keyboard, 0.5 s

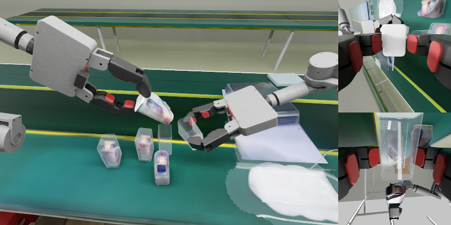R 70 472 411, -90 43 -8, 8 -1 -100, 50. L -89 313 400, 81 59 1, -59 81 4, 40. Base. Head 0 42. Camera 602, 0 67 74, 100 1 0

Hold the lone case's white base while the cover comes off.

R> a9 f42 w8 e2 j22 x10 L> x10 B 0 0 -0.2
